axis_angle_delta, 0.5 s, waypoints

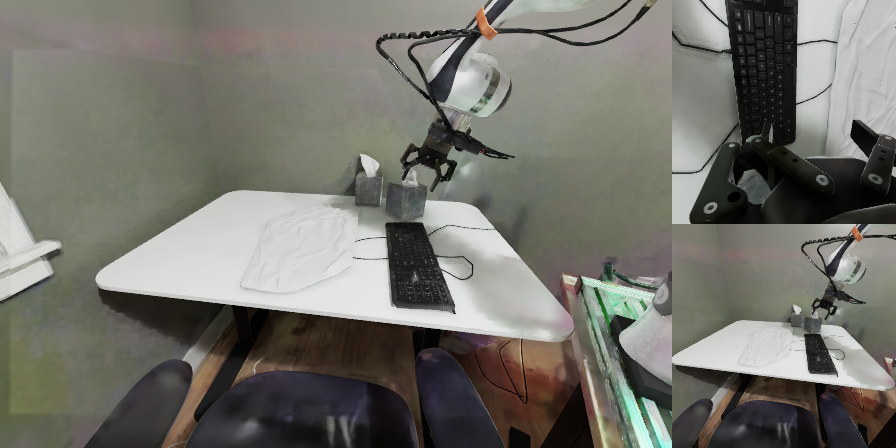R 512 -242 200, 30 16 -94, 86 39 33, 88. Camera 301 544 440, 48 -77 -42, -85 -53 1

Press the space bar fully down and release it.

position: -0.1 0.1 0.5; rotation: -0.44 -0.87 -0.24 1.0; gripper: 8.9
